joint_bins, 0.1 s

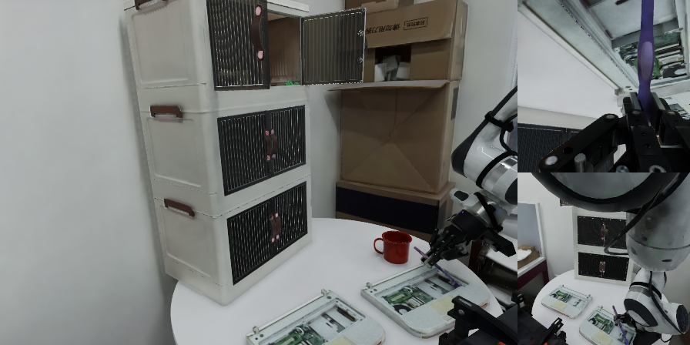R joints -74 63 24 -109 31 143 -143, 423 -263 103, 39 61 -69, -83 56 3, 13. Camera 18 501 580, 82 -50 -26, -53 -84 -6

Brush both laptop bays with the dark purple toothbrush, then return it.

128 132 131 131 130 128 126 1
